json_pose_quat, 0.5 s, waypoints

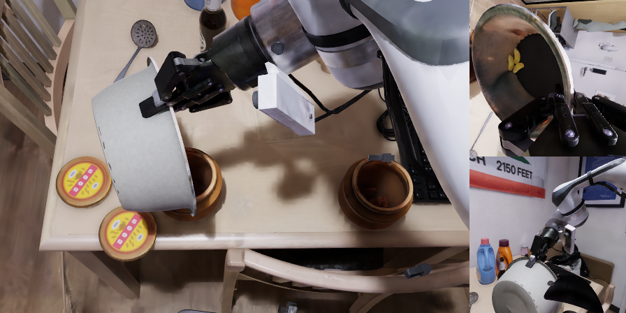R 398 318 345, -30 79 -53, -26 46 84, 14. Camera 100 213 853, 43 -1 -90, 8 -100 4
{"arm": {"position": [0.398, 0.318, 0.345], "rotation": [0.068, 0.194, -0.853, -0.480], "gripper": 0.014}}

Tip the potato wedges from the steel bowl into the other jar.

{"arm": {"position": [0.408, 0.283, 0.343], "rotation": [0.084, 0.189, -0.803, -0.559], "gripper": 0.000}}
